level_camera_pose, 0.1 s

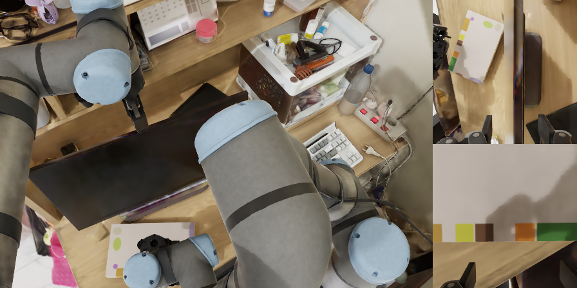R -148 1048 147, 0 100 8, 100 0 3, 88. L -172 658 432, 3 100 -7, -41 7 91, 52. Camera 1127, 0 87 49, 100 0 0
R463762287500600508600500503088 L457664358503600493459507591052

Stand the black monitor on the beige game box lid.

R463763284500600507600500503088 L459665360503600493459507591052
